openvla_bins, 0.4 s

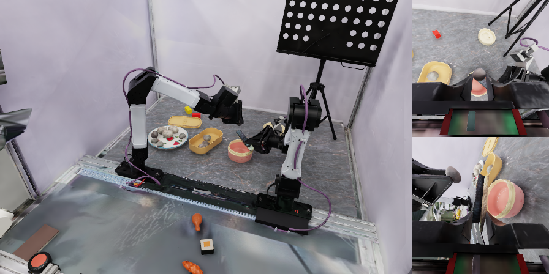R 192 26 1240, -79 -18 58, 36 63 69, 32. L 146 -74 1253, 55 -3 83, 83 8 -55, 32. Camera 817, 0 -83 -56

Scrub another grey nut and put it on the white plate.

128 128 128 128 128 128 0 128 134 130 127 128 133 0
